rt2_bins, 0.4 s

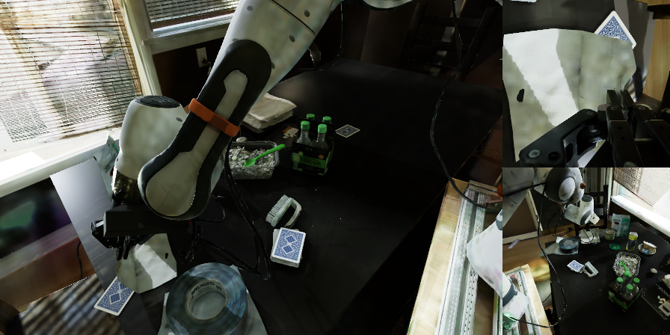R 636 395 80, 21 39 -90, 36 82 44, 8. Camera 193 488 554, 50 -62 -61, -80 -60 -5

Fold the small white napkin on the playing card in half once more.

0 127 120 131 141 122 128 254
